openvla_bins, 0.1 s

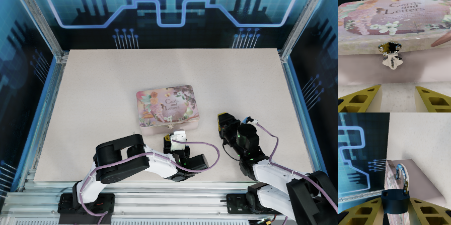R 196 23 959, -34 -61 72, 15 72 68, 23. L 17 100 1007, -15 -65 74, 99 -9 12, 33. Camera 967, -1 -50 -86

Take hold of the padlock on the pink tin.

128 128 128 128 128 128 0 127 128 128 128 128 128 93
